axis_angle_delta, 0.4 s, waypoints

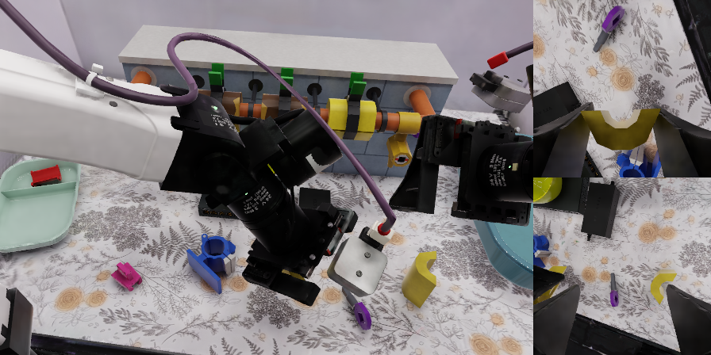R 213 -179 194, 65 34 -67, 22 -94 -26, 93. L 148 -33 106, -4 -57 -82, -88 41 -25, 61. Camera -113 2 519, 72 5 -69, 11 -99 4

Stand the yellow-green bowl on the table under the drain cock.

right position: 0.0 0.2 0.5; rotation: 0.12 -0.51 0.85 1.0
left position: -2.5 3.7 -4.3; rotation: 0.67 -0.40 -0.62 43.6; gripper: 2.1
